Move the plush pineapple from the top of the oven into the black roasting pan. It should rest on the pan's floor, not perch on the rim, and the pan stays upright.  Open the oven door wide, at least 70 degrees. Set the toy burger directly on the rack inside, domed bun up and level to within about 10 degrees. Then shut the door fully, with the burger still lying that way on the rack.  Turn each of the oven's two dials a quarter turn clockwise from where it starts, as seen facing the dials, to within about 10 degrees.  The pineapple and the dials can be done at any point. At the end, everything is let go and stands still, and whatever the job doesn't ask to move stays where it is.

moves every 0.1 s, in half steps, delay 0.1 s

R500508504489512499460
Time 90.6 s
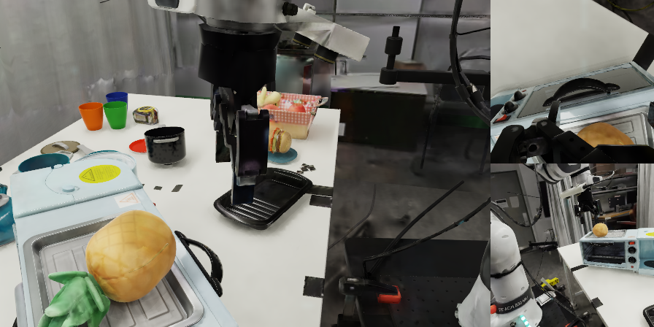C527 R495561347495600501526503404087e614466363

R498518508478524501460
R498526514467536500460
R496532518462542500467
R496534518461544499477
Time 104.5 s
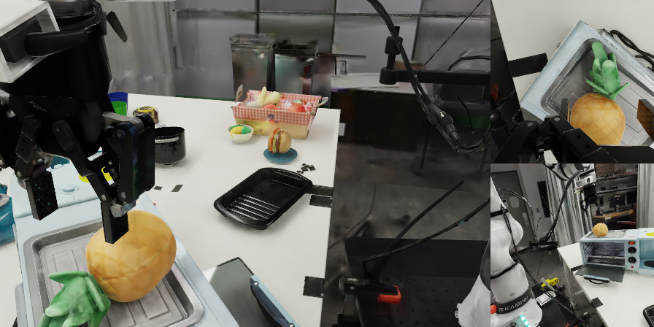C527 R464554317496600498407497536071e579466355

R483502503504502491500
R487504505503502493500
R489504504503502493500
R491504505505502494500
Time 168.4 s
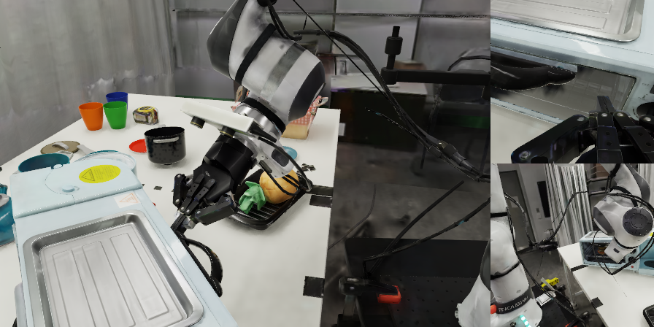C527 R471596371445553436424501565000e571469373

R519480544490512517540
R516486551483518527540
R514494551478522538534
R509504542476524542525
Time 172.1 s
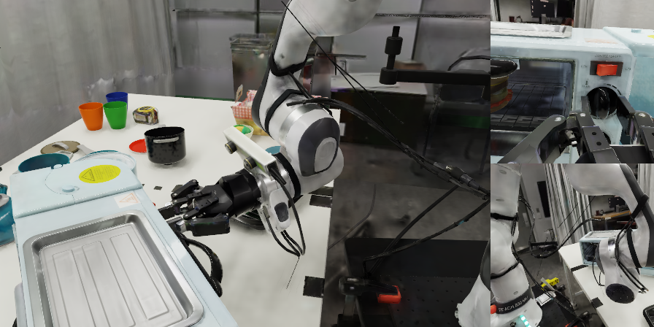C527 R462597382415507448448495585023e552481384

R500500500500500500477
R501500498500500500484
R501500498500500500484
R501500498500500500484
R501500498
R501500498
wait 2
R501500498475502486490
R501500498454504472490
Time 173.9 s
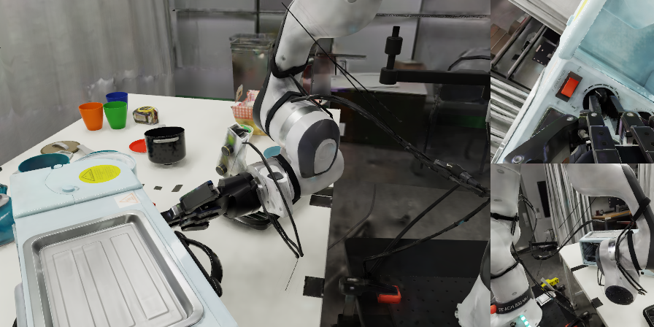C527 R462598382414506450486593535015e553482387

R504496495432500457490
R504496495460498472490
R504496495481496484490
R504496495489496490490
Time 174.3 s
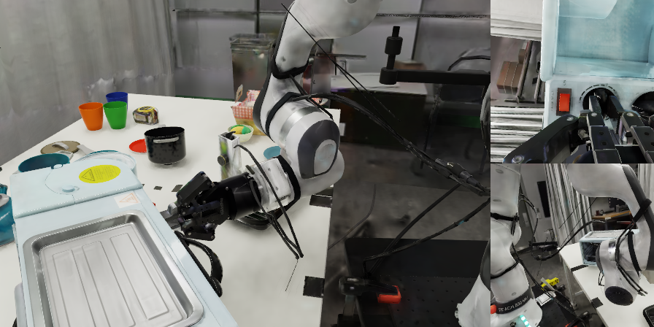C527 R462598382413506450501600509015e553482388

R504496495494496493490
R504496495496496494490
R504496495496496494490
R504496495498496495490
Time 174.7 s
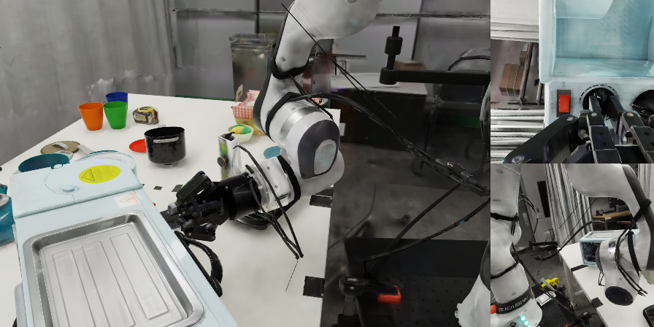C527 R462598382413506450503600507015e553482388

R504496495500496496490
R504496495501496498514
R504496495501496498514
R504496495501496498514
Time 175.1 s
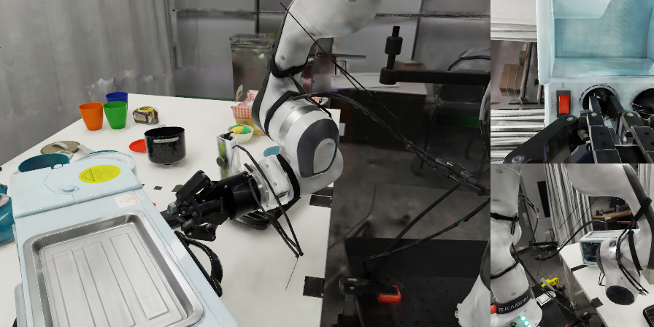C527 R462598382414507449505600505019e553482388

R500496500500500500507
R497498505
R497500505
R499502506
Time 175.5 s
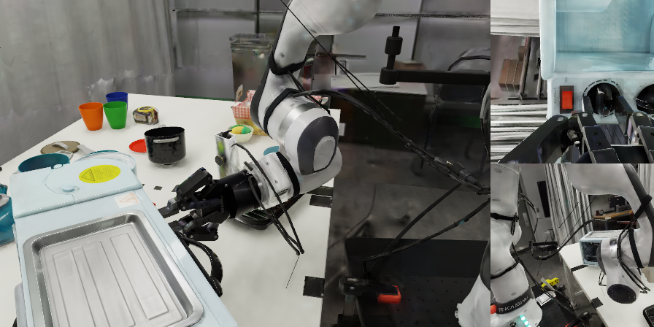C527 R463597381415507447505600506030e554481387

R500502504
R498502504
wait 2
R517498515
R538498527
R537496524539498525500
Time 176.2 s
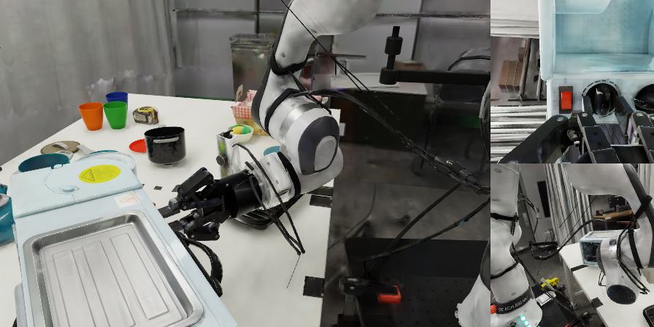C527 R464598383415507448506600505030e555481388

R532492517579494548500
R520488505609488569517
R512488493624484576517
R510490489630484581514
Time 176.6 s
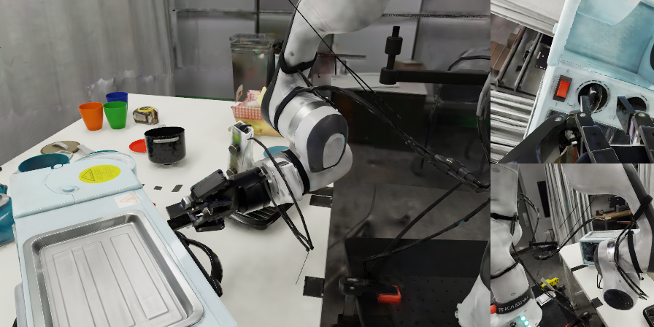C527 R467598386414508451481586547043e556480388

R510492489632482582500
R509508491608486566500
R509526491582488552500
R508542493561490540500
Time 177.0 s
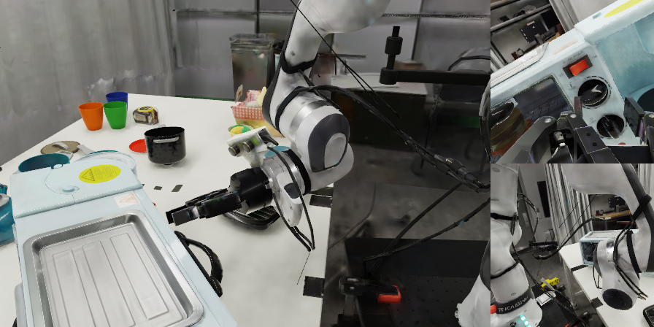C527 R467598386414508450458543580047e555480388

R505554494551490533500
R502564496546492530500
R496566498544492529500
R491552500531494523500
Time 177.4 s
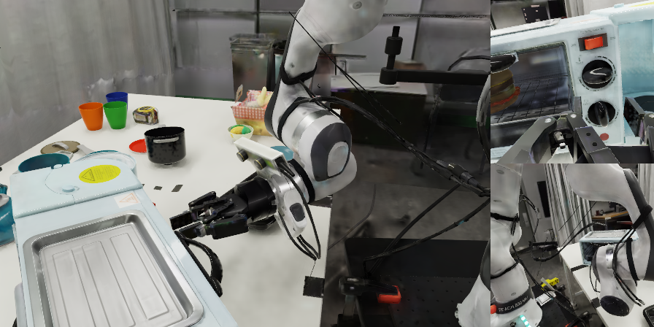C527 R469604385414509450451511586047e552484390

R481542498525494518500
R474532494517496515500
R471526491516496514500
R474522490512496512500
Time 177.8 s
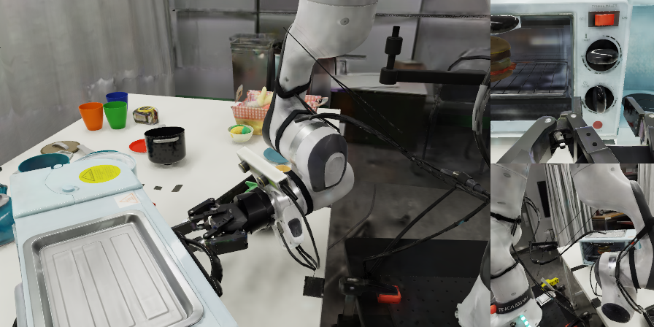C527 R468609384414509449449500586047e548487391

R475518488509496509500
R475516488506498507500
R473514487504498506500
R473514487504498506500
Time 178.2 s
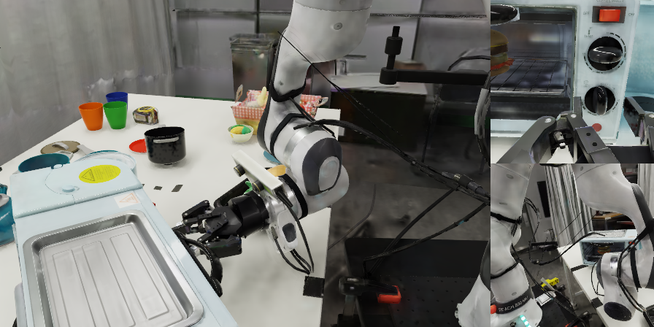C527 R465609383414508449449498586047e546489391

R476514489505498504500
R482516492505498504500
R485516495505498504500
R488516497
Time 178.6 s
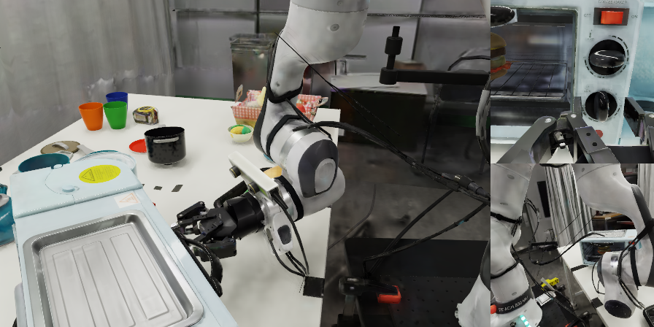C527 R464609382414507449449497586047e546489390

R488516497
R490516498
R491516496
R493512497
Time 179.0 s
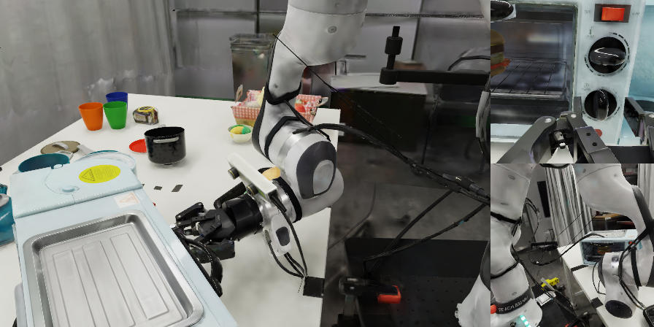C527 R463610382414508449449496586047e545490391

R496506498
hold
R501494503
R503494504
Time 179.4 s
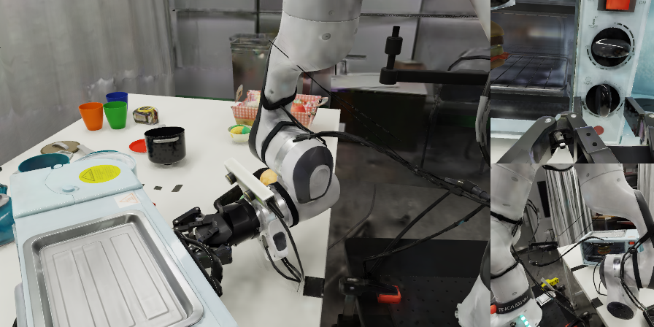C527 R462612381415507448448495585047e543492391

R503494504
R503494504
R503496504
R504496502
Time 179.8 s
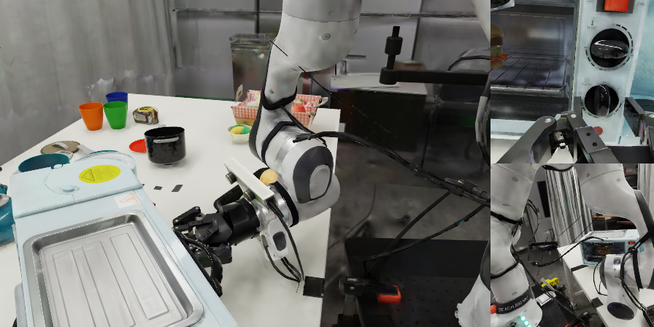C527 R462612382414507449448494585047e543492391

R503496499
R503496499
R503496499
R503496499498500499460
R503496499498500499460
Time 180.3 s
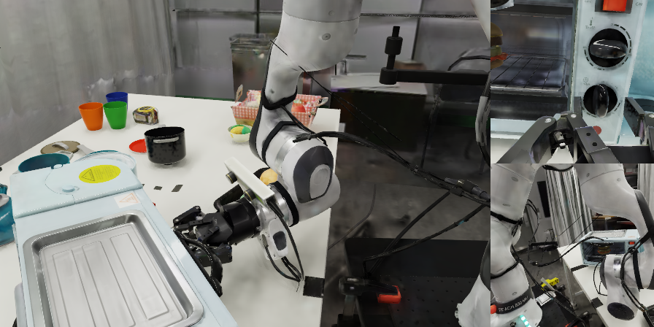C527 R462612382414507449448494585044e543492391

R503496499498500499460
R503496499498500499466
R503496499499500497477
R503496499499500497484
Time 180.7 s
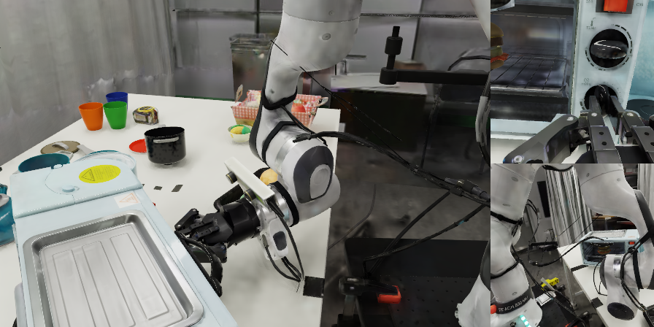C527 R462612382415507449448494585015e543492391

R503496499499500497484
R503496499499500497484
R503496499
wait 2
R503496499
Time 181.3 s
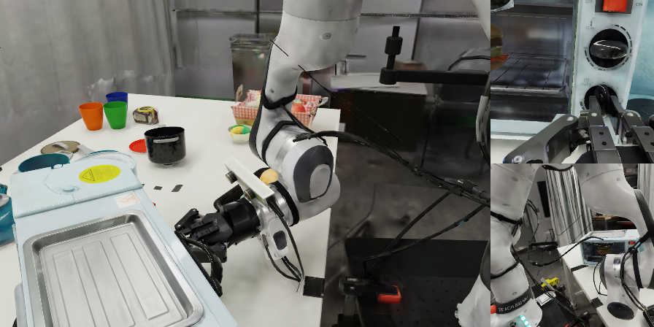C527 R462612382415507449448495585015e543491391

R503496499477502487490
R503496499453504473490
R503496499422506455490
R502496501399508442490
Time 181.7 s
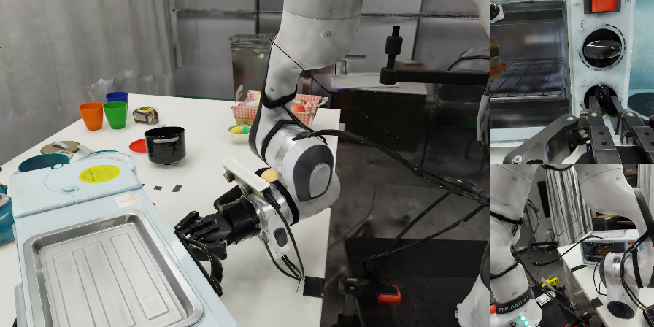C527 R462612382415508449451517585015e544491391

R502496501386510433490
R502496501380510431490
R502496501378510430490
R502496501378510430490
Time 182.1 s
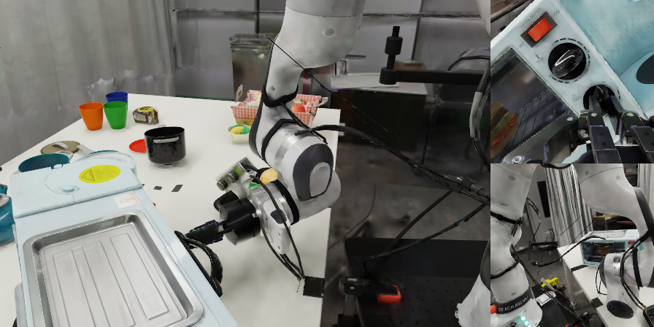C527 R462612382414508449469570564015e545491392

R502496501390508438490
R500496500402506445490
R500496500435502465490
R500498500463500480490
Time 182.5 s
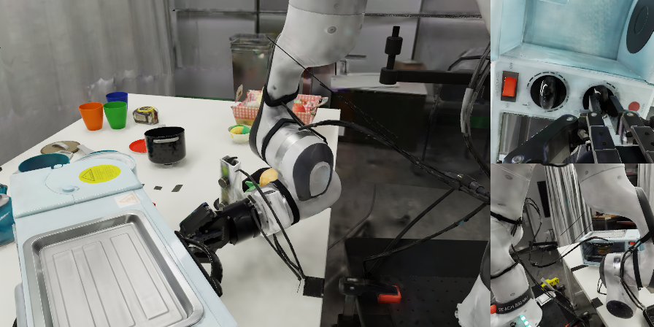C527 R462612382414508450502599513016e546490394

R500498500484498492490
R499498502492498498490
hold
R499498502499496502520
